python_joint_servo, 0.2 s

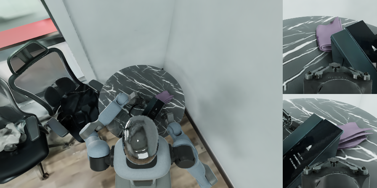R joints -82 60 17 119 31 -36 18, 428 -194 35, 75 14 -64, 19 -98 0, 0. L joints 25 -65 20 -79 -15 28 44, 519 -79 36, 20 -74 -64, -97 -26 0, 0. Camera -113 -6 1377, 47 0 -88, -3 -100 -1
right.servo_j([-1.431, 1.052, 0.293, 2.083, 0.545, -0.628, 0.306])
right.gripper.move(0.000)
left.servo_j([0.436, -1.131, 0.353, -1.384, -0.257, 0.493, 0.760])
left.gripper.move(0.000)

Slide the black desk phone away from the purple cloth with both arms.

right.servo_j([-1.419, 1.061, 0.281, 2.089, 0.545, -0.645, 0.318])
left.servo_j([0.451, -1.137, 0.356, -1.417, -0.255, 0.516, 0.742])
